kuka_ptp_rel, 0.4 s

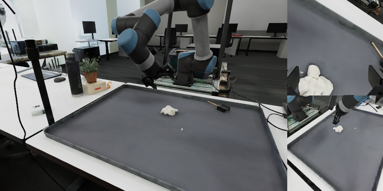R joints -197 -60 80 -66 -85 137, 505 9 152, -64 28 -72, -21 83 51, 85. Camera 1185 238 398, -82 -41 -40, -44 90 -1

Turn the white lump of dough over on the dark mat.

PTP_REL {A1 0.90, A2 17.55, A3 -17.14, A4 13.39, A5 1.83, A6 33.48}
